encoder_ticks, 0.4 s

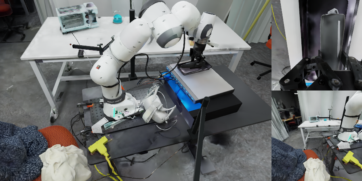R joints 145 39 56 -104 -35 118 -149, 605 142 161, -6 -2 -100, 8 -100 1, 46. Camera -73 -768 888, 20 71 -68, 96 -27 0
3699,2488,2687,867,1645,3386,356,46

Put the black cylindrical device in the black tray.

3703,2520,2688,876,1609,3410,383,6
